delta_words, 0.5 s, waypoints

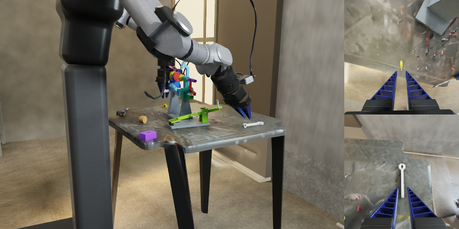R 298 279 1216, 56 74 37, 56 -1 -83, 25. L -37 261 1603, 0 100 0, -65 0 -76, 25. Camera 325, 0 22 98, 100 0 0

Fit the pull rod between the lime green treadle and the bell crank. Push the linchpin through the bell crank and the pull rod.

R right 26 down 32 away 16 tipaway 0 open 1 L down 45 tipnear 1 cw 1 tipright 1 open 1
